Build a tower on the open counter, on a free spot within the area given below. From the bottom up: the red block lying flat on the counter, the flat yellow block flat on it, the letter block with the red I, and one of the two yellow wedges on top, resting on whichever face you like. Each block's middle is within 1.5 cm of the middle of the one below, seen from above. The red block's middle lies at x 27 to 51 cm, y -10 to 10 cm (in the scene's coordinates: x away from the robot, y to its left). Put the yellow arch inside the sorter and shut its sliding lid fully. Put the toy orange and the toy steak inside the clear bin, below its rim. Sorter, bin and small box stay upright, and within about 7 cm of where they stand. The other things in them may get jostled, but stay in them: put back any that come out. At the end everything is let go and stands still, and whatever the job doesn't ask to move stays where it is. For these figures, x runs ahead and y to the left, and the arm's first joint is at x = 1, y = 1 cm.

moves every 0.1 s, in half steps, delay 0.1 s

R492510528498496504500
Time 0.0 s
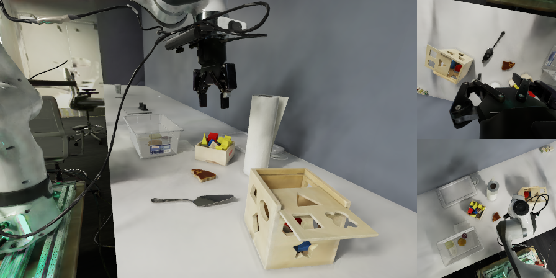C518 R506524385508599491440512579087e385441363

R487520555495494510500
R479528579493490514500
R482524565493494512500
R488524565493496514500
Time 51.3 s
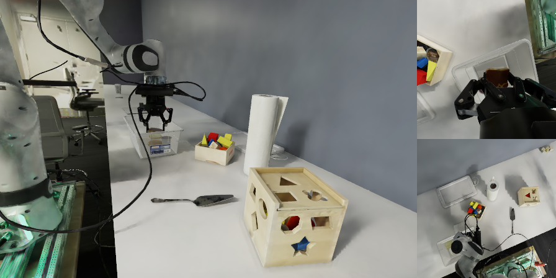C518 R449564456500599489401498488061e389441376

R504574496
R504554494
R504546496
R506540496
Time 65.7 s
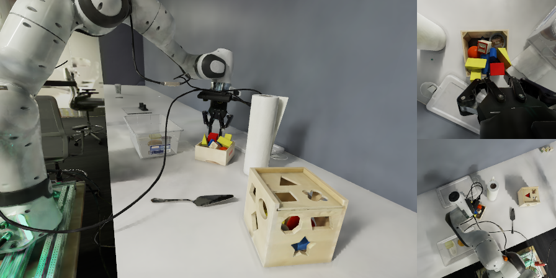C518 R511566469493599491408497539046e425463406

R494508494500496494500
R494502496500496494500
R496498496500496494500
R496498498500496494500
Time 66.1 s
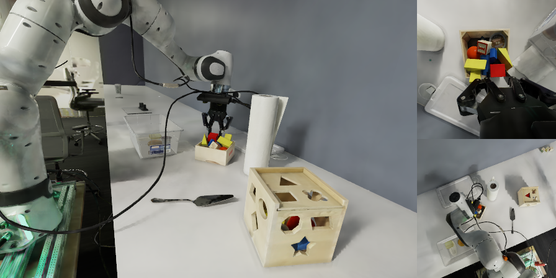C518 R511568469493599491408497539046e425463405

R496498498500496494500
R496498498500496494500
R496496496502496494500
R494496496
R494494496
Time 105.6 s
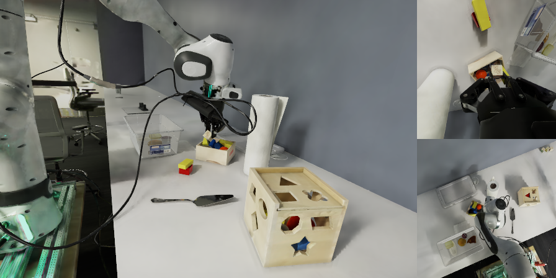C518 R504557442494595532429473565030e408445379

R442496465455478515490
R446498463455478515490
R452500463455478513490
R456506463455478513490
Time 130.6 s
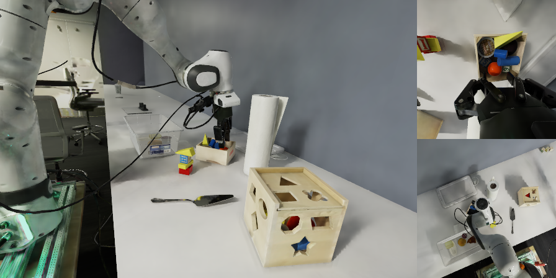C518 R521571447513599511539485591062e418452392

R506530508
R508524506
R510520505
R510520505
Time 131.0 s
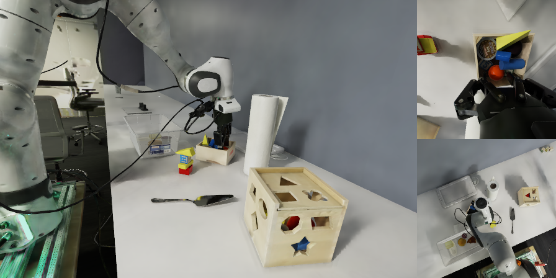C518 R521575448511599511538486591062e421454394

R510520505
R510518505
R510512503
R508506502
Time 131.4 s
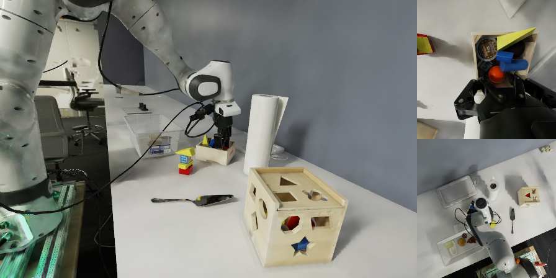C518 R521578448511599511538486591062e422455395

R508502502
R506500502
R506500502
R504500500
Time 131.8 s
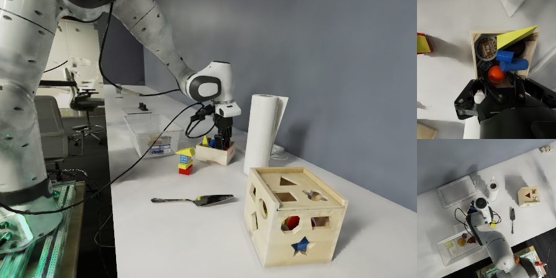C518 R522578448512599511538485591062e422456395

hold
hold
hold
hold
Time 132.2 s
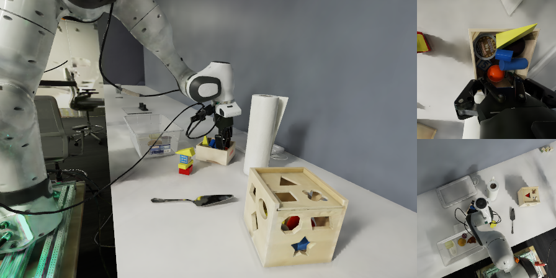C518 R522578448513599511538485591062e422456395

hold
R498500498500502500460
R498500498500502500460
R496500498500500500460
R494504496500500502460
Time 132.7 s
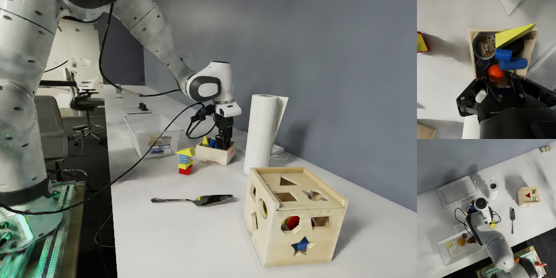C518 R523577449513598512538484591045e422456395

R494504496500500502460
R494504496500500502460
R494504498500500502460
R494504498
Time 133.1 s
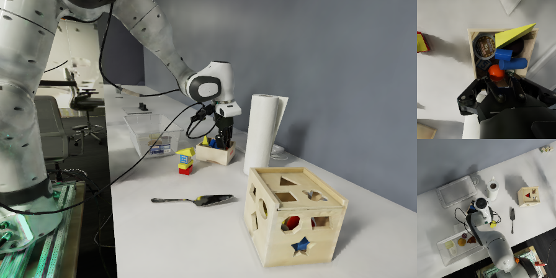C518 R523577448513598512539484591045e422455394

R494504498
R494504498
R494504498
R489480487
R483458479
R464426472498496504490
R448394469498492504490
R421368473496486506490
R397358476494484508490
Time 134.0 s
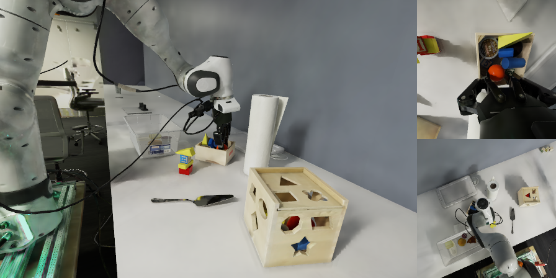C518 R519572446511599512538485591045e418452391

R415390483494486506490
R402398490494486506490
R392404494494486506490
R390412500494486506490
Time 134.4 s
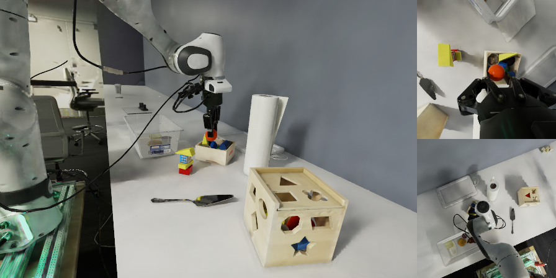C518 R506557445505599511531488594045e407445382

R396416502494488504490
R402422500494490502490
R430438496494496502490
R430444498494496502490
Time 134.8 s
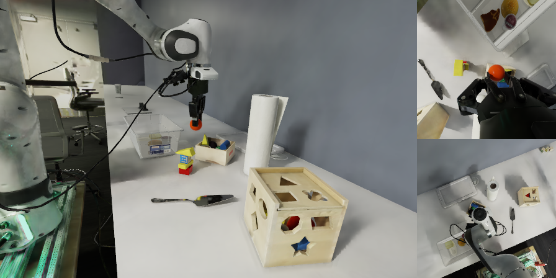C518 R491547446501599510523490597045e398442375

R428448502494496502490
R418446505492494502490
R434452504494496500490
R432454506494496500490
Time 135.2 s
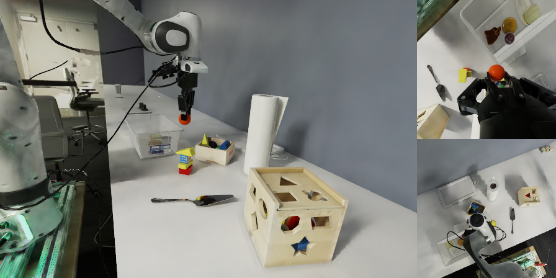C518 R478542449497600508517492598045e392441370

R427456508494496500490
R417458511494494502490
R433460508494498500490
R431466512494498500490
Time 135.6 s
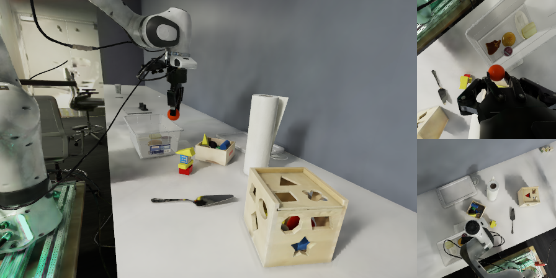C518 R468540451494600506513494599045e388441368

R429470516496496500490
R419474521496494502490
R435474516
R433480522498498502490
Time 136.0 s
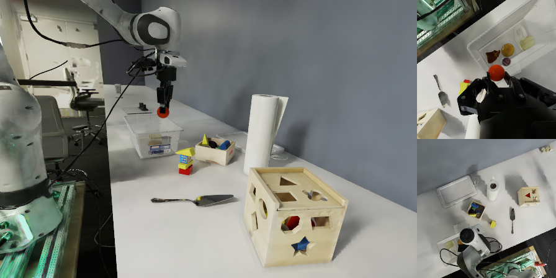C518 R456539455493600504507497600045e385440365

R428486528498498504490
R422490534498496504490
R432488528
R444494527498500504490
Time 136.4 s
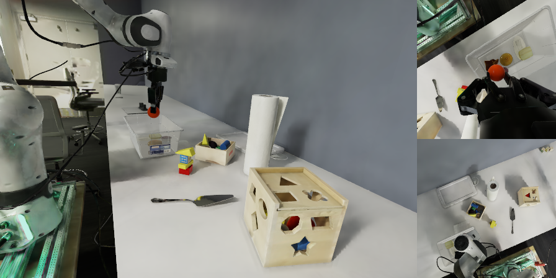C518 R446541459491600502502499600045e384440365

R459496524498500504490
R467498524
R473498524500502502490
R478498527
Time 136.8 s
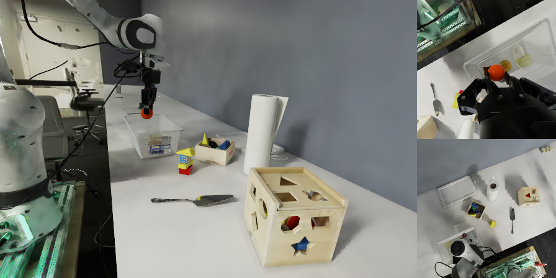C518 R440543461489599500500500600045e384440366

R484498527500502500490
R488496527
R490496527
R490496529502504500490
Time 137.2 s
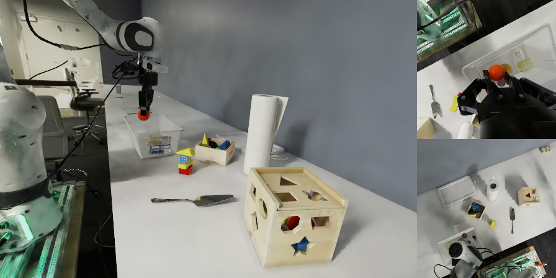C518 R436545462488599498498501600045e384440367

R492496530
R496492528
R500490526504506498490
R505486524504506498490
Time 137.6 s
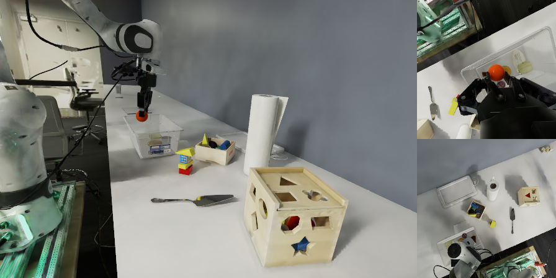C518 R435546463487599498497502600045e384440368

R505484522504506498490
R505484522504506498490
R505484522504506498490
R505484520502504498490
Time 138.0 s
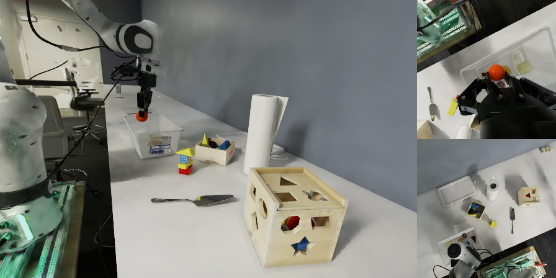C518 R435546464487599499498501600045e384440368

R505488514
R506492508
R506498502
R504502498
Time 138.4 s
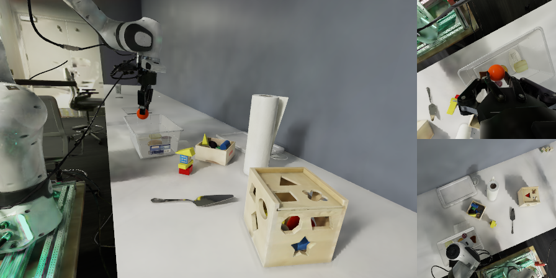C518 R435544466487599500499500600045e385440368

R502502496
hold
hold
R500498496
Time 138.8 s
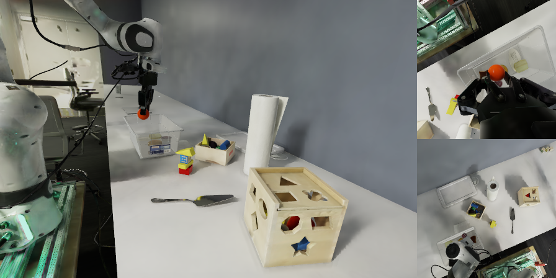C518 R435544466487599500500500600045e385440369

R500498496
R500498496
R500500496
R500500496
R500530492
R502558492
R502560492
R504578496
R506588500
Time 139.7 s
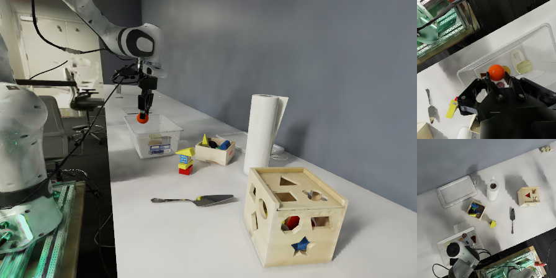C518 R435550465486599498500502600045e387441371

R506576500504500496490
R504580500506498496490
R504578502506498496490
R502574502506498496490
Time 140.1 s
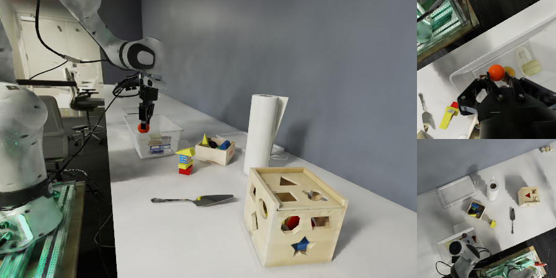C518 R435561465486599497501503600045e389441375

R502554502506498498490
R500546504506498498490
R500540506506498498490
R500538504506498498490
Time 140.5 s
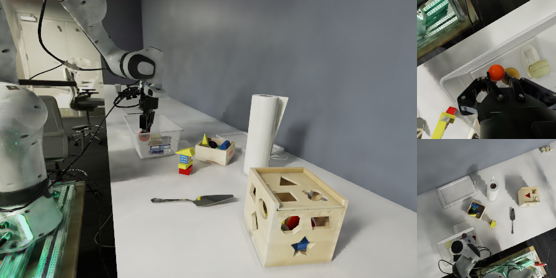C518 R436569465487599497501503600045e392442379

R500536504506498498490
R498534504506498498490
R498530504506498498490
R498528504506498498490
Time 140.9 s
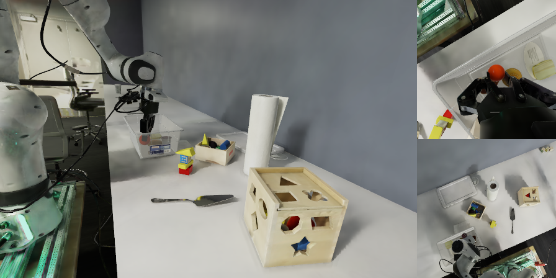C518 R436573465487599497501503600045e393442381

R498526504508498498490
R498524504508498498490
R498518504508498498490
R496514504506498498490
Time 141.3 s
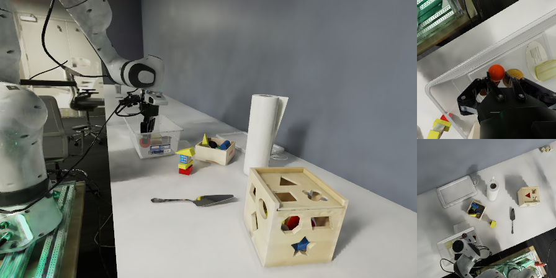C518 R436576465487599497500503600045e394443383

R496508504506498500490
R496506504506498500490
R498506504506498498490
R498506504506498498490
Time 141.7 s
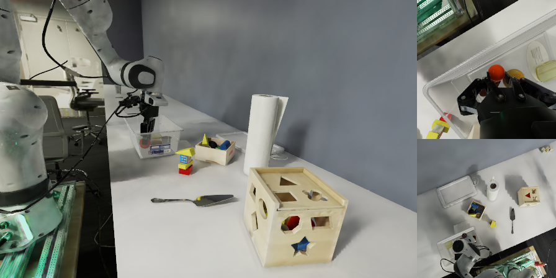C518 R436577465487599497500503600045e395443383

R496506502506500500490
R496504500
hold
hold
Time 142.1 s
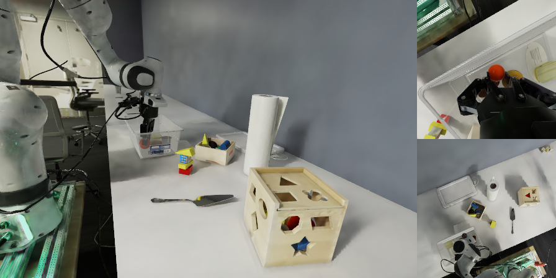C518 R435578466487599499499501600045e395443383

R500500496
R500500496
R500500496
R500500496
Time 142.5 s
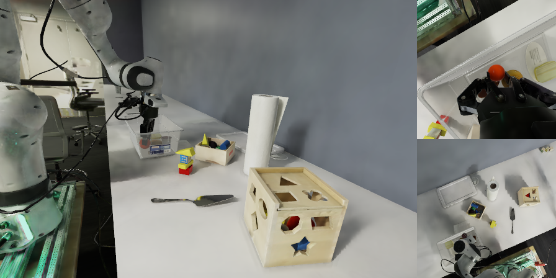C518 R435578466487599500500500600045e395443383

R500500496
R500500496
R500500496
R500500496500500500516
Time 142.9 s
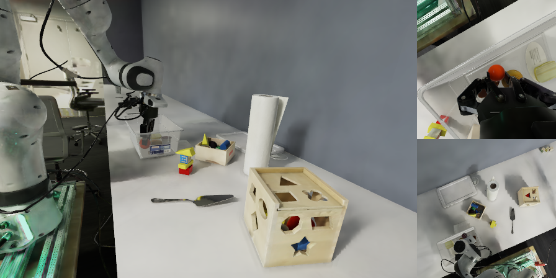C518 R435578466487599500500500600045e394443383

R500500496500500500516
R500500496500500500516
R500498500500500500510
R502494506
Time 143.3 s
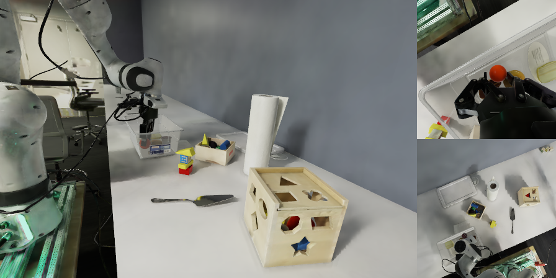C518 R435578464487599500500500600060e394443383

R502492508
R502492508
R502494506
R502496506
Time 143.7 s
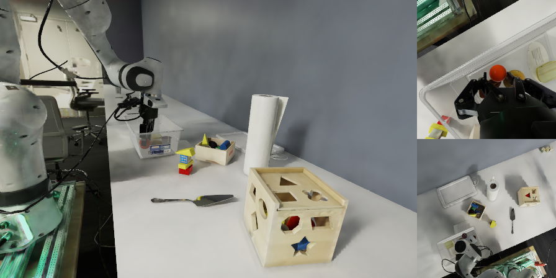C518 R435578465487599500500500600061e394443383

R500498504
hold
hold
R498460500
R498420500
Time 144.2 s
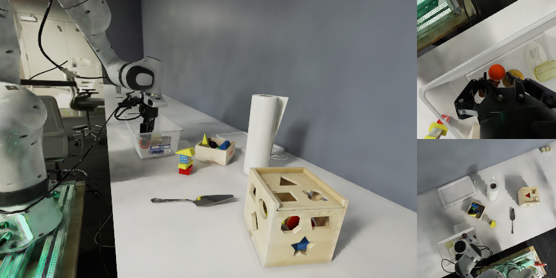C518 R436577465488599501500499600061e393442381

R498382498
R496360494
R497356488
R499360484
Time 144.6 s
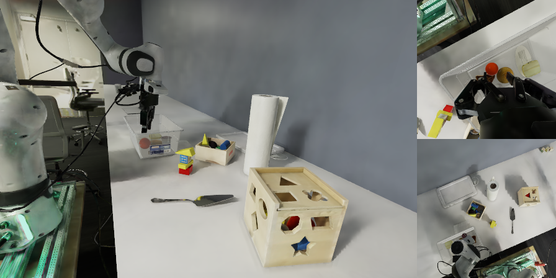C518 R436562467487599502498498600061e390441376

R501406482494504498500
R505450482494504498500
R505486482492504498500
R507504484492504500500
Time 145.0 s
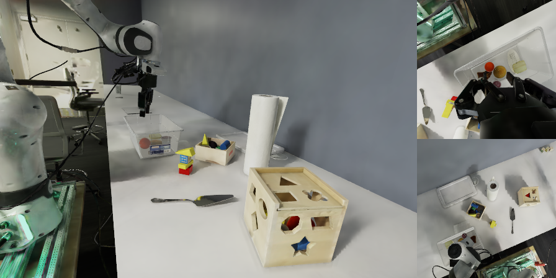C518 R435546467487599503498496600061e385440368

R507506484492504500500
R509506484492504500500
R509506488492504498500
R506504494
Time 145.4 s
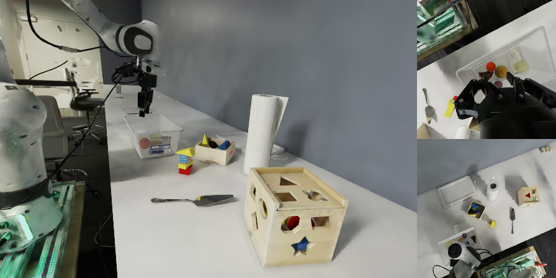C518 R435547466487599502499498600061e385440368

R502504500
hold
R502500504
R502498504
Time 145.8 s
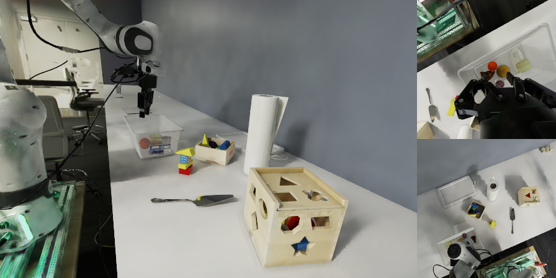C518 R435547465488599500500500600061e385440369

hold
hold
hold
hold
